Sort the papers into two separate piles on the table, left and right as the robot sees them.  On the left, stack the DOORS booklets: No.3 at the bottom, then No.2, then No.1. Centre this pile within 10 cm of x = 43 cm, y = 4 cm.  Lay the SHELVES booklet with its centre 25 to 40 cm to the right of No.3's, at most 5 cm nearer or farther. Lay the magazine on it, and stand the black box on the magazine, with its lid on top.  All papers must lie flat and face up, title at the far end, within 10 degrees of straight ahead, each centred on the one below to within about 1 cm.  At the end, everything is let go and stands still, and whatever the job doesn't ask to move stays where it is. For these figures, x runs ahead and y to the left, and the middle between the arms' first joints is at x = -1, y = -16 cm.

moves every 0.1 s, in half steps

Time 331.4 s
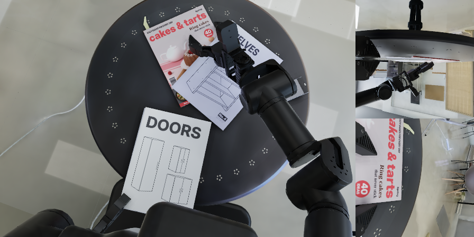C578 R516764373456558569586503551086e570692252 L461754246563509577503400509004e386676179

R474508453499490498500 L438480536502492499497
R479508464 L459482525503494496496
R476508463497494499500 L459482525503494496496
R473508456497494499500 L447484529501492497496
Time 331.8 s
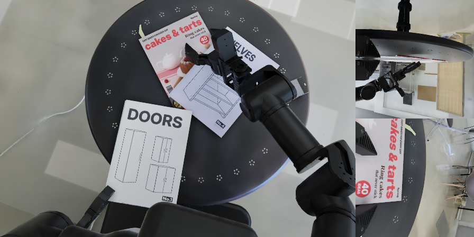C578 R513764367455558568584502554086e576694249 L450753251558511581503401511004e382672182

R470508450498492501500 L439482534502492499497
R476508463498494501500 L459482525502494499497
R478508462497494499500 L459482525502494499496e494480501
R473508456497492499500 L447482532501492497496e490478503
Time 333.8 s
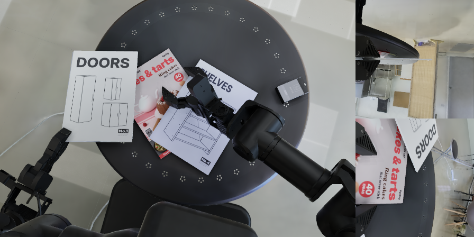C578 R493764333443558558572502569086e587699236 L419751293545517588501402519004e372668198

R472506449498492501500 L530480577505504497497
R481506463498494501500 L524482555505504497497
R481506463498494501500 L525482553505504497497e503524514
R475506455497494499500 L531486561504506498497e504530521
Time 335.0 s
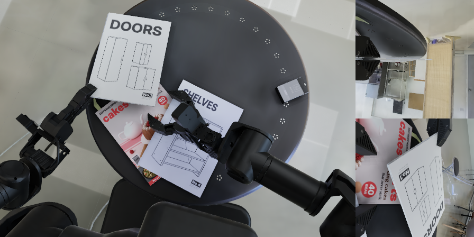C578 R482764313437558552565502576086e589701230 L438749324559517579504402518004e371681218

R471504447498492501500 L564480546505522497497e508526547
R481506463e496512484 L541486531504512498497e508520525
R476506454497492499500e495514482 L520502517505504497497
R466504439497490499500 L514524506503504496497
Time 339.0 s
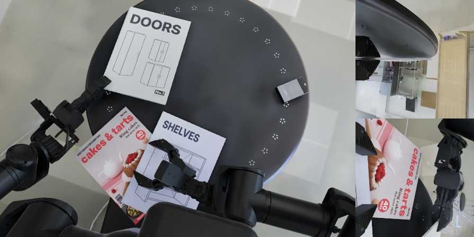C578 R472761271430563535545500589085e595702221 L446753330566514574504401515004e375688225

R512488431501486497500
R502484461502490499500e515496481
R504486460502490499500e514496479
R507484447503490501500
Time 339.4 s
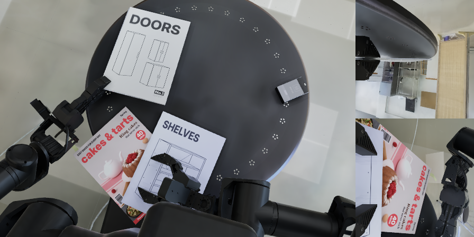C578 R474761260430565530538499593085e599700217 L446753330566514574504401516004e375688225

R510488432502488499500
R502488456500492500500
R503486458500490500500
R507486452502490499500
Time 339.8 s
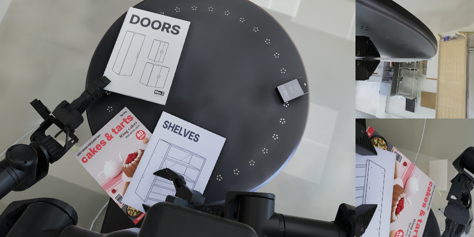C578 R477761248430567524531498595085e603698214 L446753330566514574504401516004e375688225

R507488452502490499500
R503486462503492501500
R501486475503494501500
R497498490
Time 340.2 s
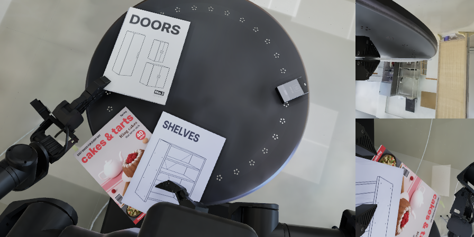C578 R479761241430568521526497596085e606696212 L446753330566514574504401516004e375688225

R495504503
R494506505
R491504505
R491498505
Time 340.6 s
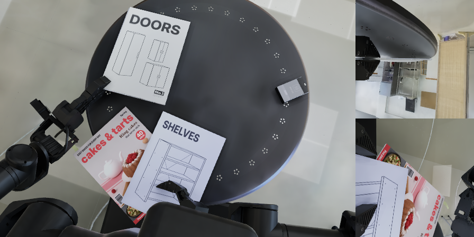C578 R479765241430568521526497596085e605697212 L446753330566514574504401516004e375688225

R491496505
R490502503
R492506502
R496506500
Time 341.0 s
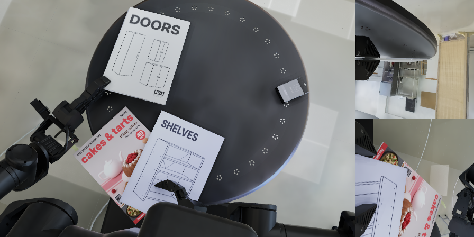C578 R478765241429567522526496596086e605697212 L446753330566514574504401516004e375688225

R499504498
hold
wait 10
R502506499
R502508499
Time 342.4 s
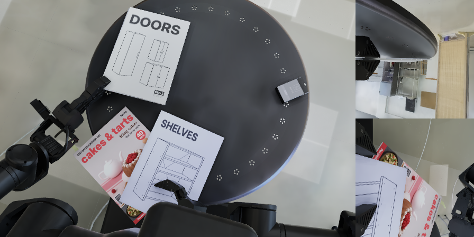C578 R478765242428566522526496596086e605697212 L446753330566514574504401516004e375688225

R502508499
R504508498
R504508498
R504508498
R504508498
R504508498
R504508498
R504508498
R504508498
R504508498
R504508498
R504508498
R504508498
R511506503 L503508501493500513529
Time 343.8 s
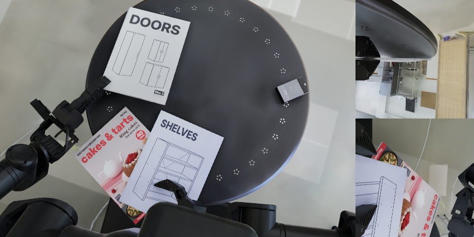C578 R477765242428566522526496596087e605697212 L446754330565517574506402517006e374687225

R516506510 L503516501486502525529
R525508519499498498500 L504512500485502528522
R534508527 L504508500487502527508
R546510542500498496500 L505508497484504526500
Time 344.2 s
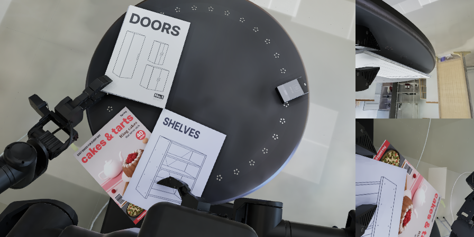C578 R481765244427565519524498597086e608694212 L446758330561538570526408528031e371681227

R553510547 L504506500484504526500
R563510558503498496500 L504504500486502525500
R566508558501496497500 L504506498486502525500
R551510548 L504502498492502515500
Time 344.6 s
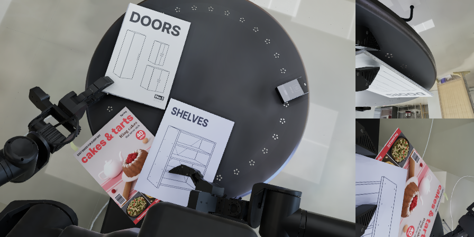C578 R490765252426565516520498598086e613688212 L446760329553556564542417537031e369676230

R551510548502500495500 L486496487e495488487
R559508549500498496500 L467500470
R549510543 L473502478
R547510543503500496500 L473500478
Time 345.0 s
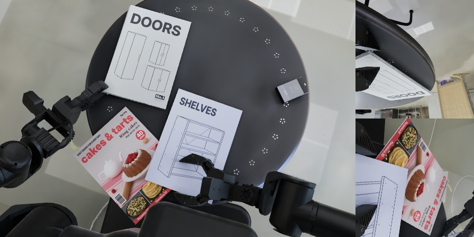C578 R497765259426565515518498598086e615684212 L441760325553557563543418537031e368673227

R556508548501496497500 L468496472
R551510543 L472502476
R546508542500500496500e505494493 L495478473502498499500
R548508541499498498500e504496495 L509452464504498498500
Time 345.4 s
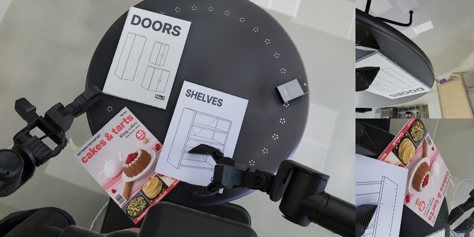C578 R505765266425565512514498599086e616681212 L438757319553556564543417536031e367670220

R548508545 L511454461503496496500
R543510541500498496500 L514476452504496495500
R541510542 L517494437506496495500
R544510547503500496500 L520506425505494493500
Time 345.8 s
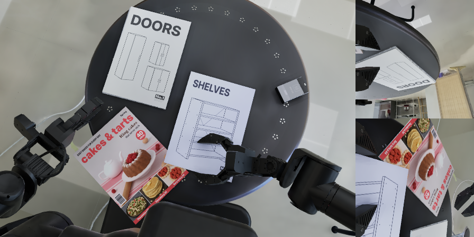C578 R511765273425565511512497599086e617680213 L441752309553550568539414533031e368668208

R532508533 L514506448503496496500e516506452
R531510534500498496500 L516506447501496497500e516504452
R533510537 L519500441506496495500
R538510548501500497500 L523504426504496491500
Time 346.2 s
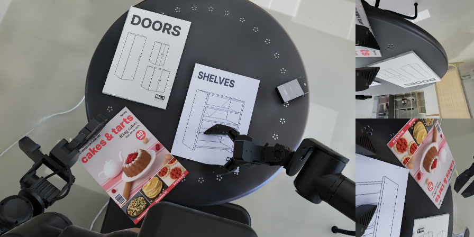C578 R516765280425565509510497599087e616680215 L444752297553546572535412530031e372669198

R529510535 L512506449502496495500
R527508540502500495500 L512506449503496496500
R530508545502498495500 L518502439504494495500
R534506554503498496500 L520508425502494495500
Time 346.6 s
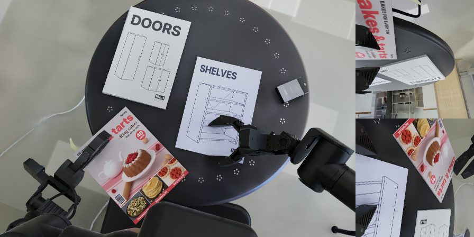C578 R520766286425565507508498600087e615680218 L447753286552541575532409528031e376668190

R527506540 L515506450502496495500
R524506542 L512508449502496495500e528500459
R500500500500500500500 L500500500500500500500
R500500500 L500500500500500500500
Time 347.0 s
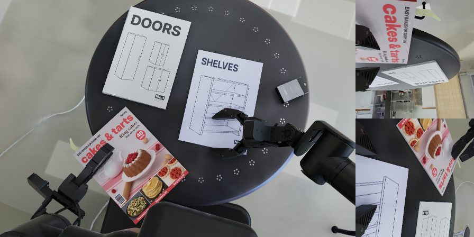C578 R522765290425565508508497600087e614681220 L449753280552540576529409528031e379668185

R496502484 L502486504507500501500
R495502489 L503500492
R495502489
R496502493
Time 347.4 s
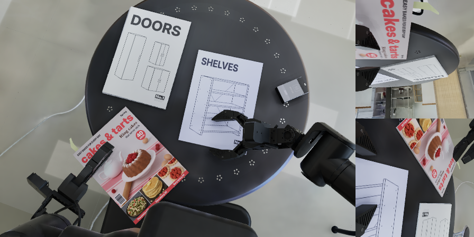C578 R522765289425565508509497600086e615681219 L449753279552538576529408527031e380668184

R496502493
R496502493
R496502493
R496502493
R496496493 L508502471503498496500
R496492493 L516502443506496495500
R496488497 L516510427504496494500
R496486500 L511510452
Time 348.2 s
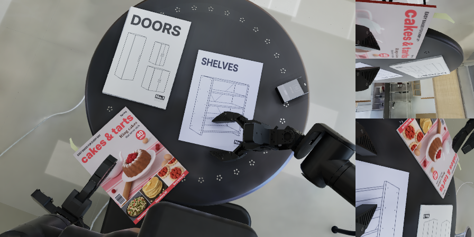C578 R522765288425566507509498600086e615680219 L452752269552534579525406524031e384668178

R465488507502498499500 L509510453503496496500
R436490510505500497500 L514504439506494495500
R418490511508502498500 L518510426504494494500
R441490503 L511508452
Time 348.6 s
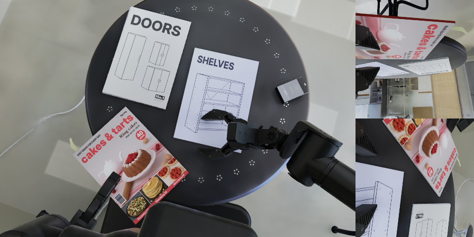C578 R513765290427568511511496599086e612682223 L455753258550529582521404521031e390667171

R470494499 L511508452501498497500
R487498502 L514504439506496495500
R492502502 L518510426504494494500
R494502501 L511510452
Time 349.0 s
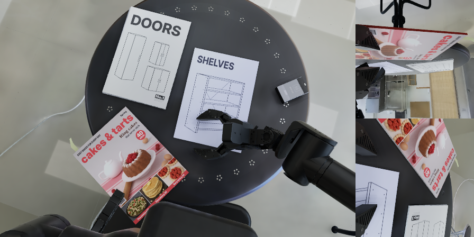C578 R510765290427567511510495599086e611683224 L458754246548524584517403518031e396667166

R498502505 L512506453503498496500
R504500512 L515502441507496496500
R506500517 L519510427504496495500
R506500517 L512508453
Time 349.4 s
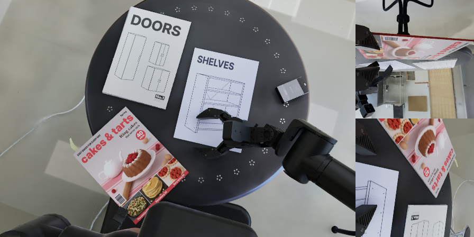C578 R510765291426567510509496599087e611683224 L461754235547520586514402515031e403668163

R511500526 L512508453503496496500
R515500533 L515504441508494494500e519524497
R519500537 L521512426505496493500e520530499
R514500527 L518510455
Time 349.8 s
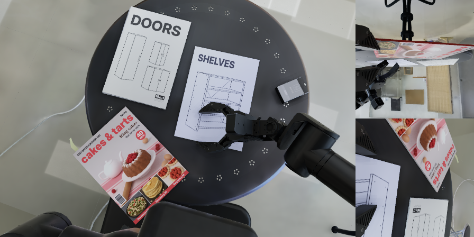C578 R512765296426567510509496599087e610684226 L464755223545514588510401511031e407673162

R515500533 L511534477507494492500
R519500542 L508556485516488487500
R518500536e490510507 L510552493511492490500e532580524
R515500530e491510505 L513530520504498495500e499554530
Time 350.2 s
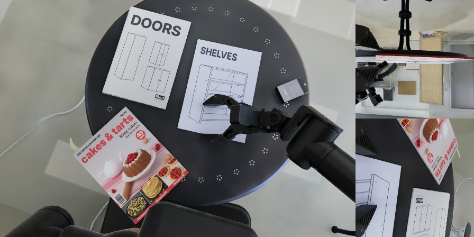C578 R515765301426567510509496599087e608684228 L465763221540505592503400505031e414684164

R509502527 L522516534
R512500528 L520512539504498498500
R509500518 L513504534
R505500511 L510502529e486522521
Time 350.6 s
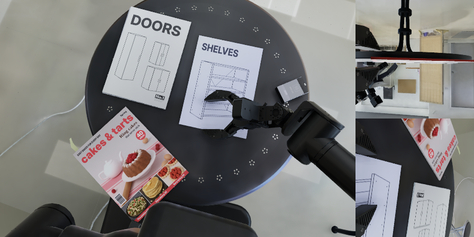C578 R517765305426567510510496599087e607685229 L468765228539504592502400504031e415688167

R503502505 L507500523e479520524
R503502505 L514498518
R503502505 L510498515
R503502505 L506498517
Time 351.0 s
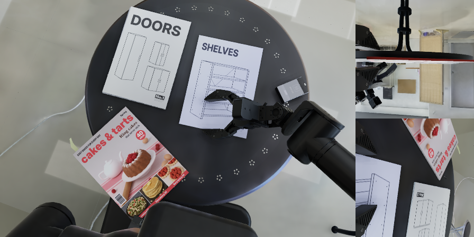C578 R517765305426567510510496599087e607685229 L470765231539504592502400504031e412691169

R503500505 L505498518
R502500504 L505500515e487516518
R502502504 L503500510e487514518
R504502503 L505496506
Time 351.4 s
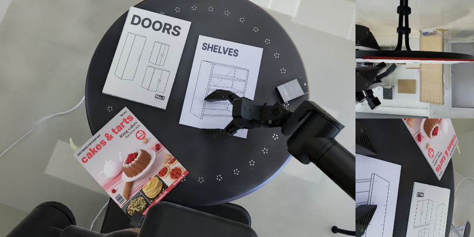C578 R517765305426567510510496599087e607685229 L471765233539504592502400503031e411693171

R504500503 L502498504
R503502505
R502502504
R502500504
R504500503
R504502503
R502502504
R502502504
R502500504
R504502503
R504502503
R502472499
R501444497
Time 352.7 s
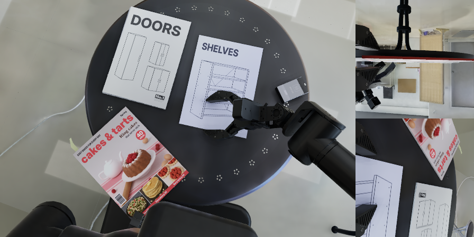C578 R518764304428568510511497599086e607684230 L471765233539503592502400503031e410693172

R478450527501502497500
R458472559502504495500
R448484569499504494500
R462482549
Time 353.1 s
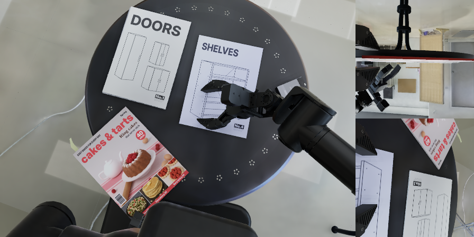C578 R513762312432572511514499599085e603683237 L471765233539503592502400503031e410693172

R462480549502502495500
R461490560498504492500
R449482567499502494500
R462484549500502496500
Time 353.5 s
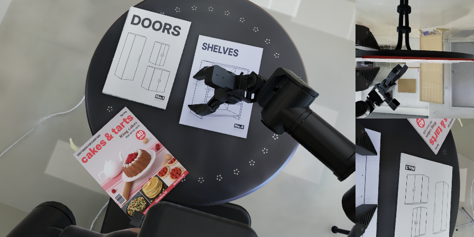C578 R507762323437577511518500598085e594683246 L471765233539503592502400503031e410693172

R466484540501502497500e461502529
R470488538500502496500e460504527
R466484535501502497500
R471484531
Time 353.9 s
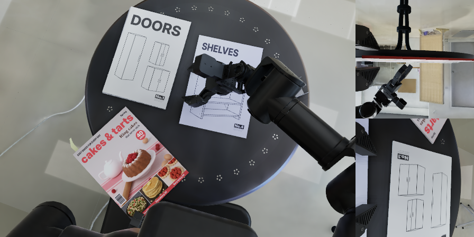C578 R503763328441580511520501598085e587684251 L471765233539503592502400503031e410693172

R478484527502500499500
R481486523
R479484520503500501500
R480486519
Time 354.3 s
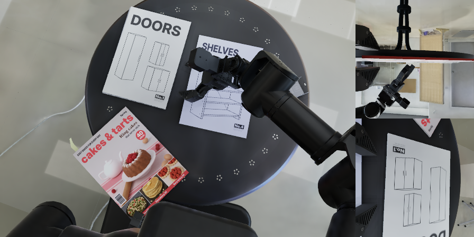C578 R502763332442581511522502598085e583683253 L471765233539503592502400503031e410693172

R480486519502500499500
R480484519
R482484514
R488486508
